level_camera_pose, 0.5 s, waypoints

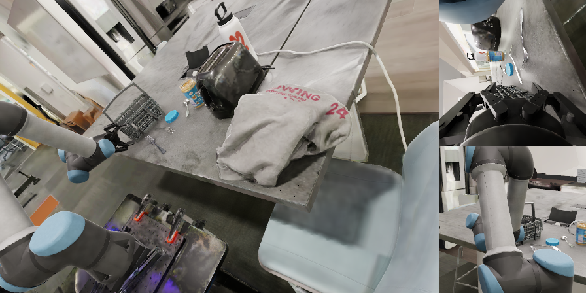R -752 424 848, 81 42 41, -39 91 -16, 85. Camera 501, -36 60 71, 86 52 0
R312606462581542541461591484085

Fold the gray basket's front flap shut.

R311607466582543539459590488085
